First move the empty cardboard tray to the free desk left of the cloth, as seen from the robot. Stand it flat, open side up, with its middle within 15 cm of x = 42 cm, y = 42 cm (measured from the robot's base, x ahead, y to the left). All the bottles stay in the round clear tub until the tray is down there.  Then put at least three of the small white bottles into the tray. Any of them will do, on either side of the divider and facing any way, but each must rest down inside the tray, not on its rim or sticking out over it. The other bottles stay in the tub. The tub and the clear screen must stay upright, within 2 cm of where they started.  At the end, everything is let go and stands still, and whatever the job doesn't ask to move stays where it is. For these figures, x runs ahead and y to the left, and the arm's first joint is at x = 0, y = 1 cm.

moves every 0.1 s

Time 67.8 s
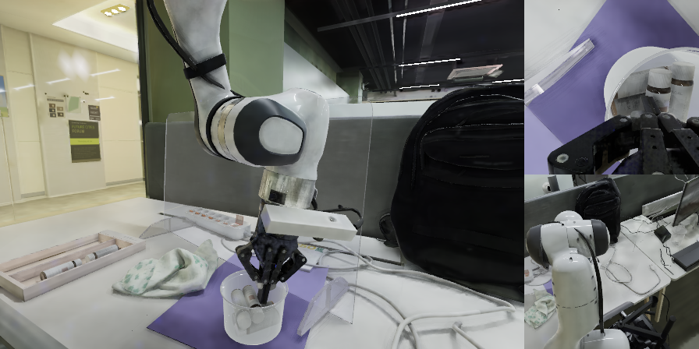C508 R500572351481598496406481472000e455419302

R505492502499499497500
R505492502
R505492502
R505492502
R505492502
R505492502
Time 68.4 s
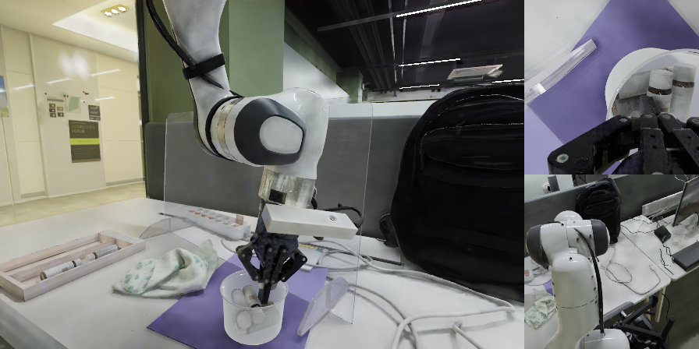C508 R501572351483598496406482471000e455419302

R504492502
R502494502
R501497501
hold
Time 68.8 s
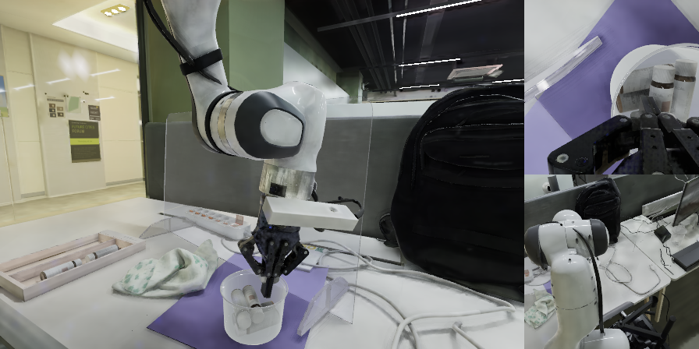C508 R502570352485599496405484472000e454418302

R499501498
R498501498
R498501498
R498501499
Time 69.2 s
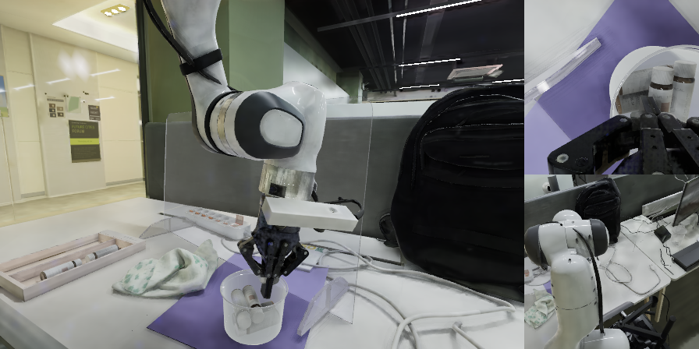C508 R502570352484599495405484472000e454418302

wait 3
R494498498500500498500
R489497496501500496500
R484496495502499493500
R482495494503499491500
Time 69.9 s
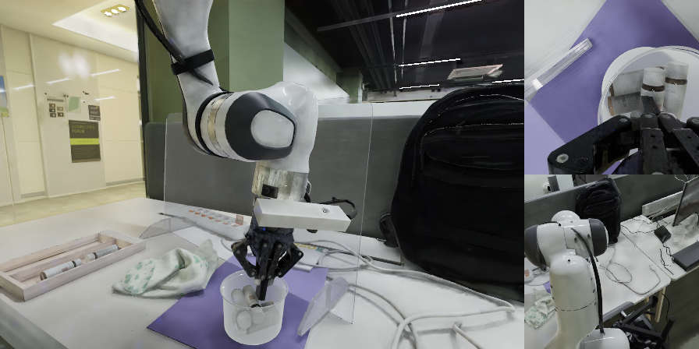C508 R499570351487599495405486472000e452417302

R486497495503499493500
R491499496502500495500
R498502497502500497500
R503504499
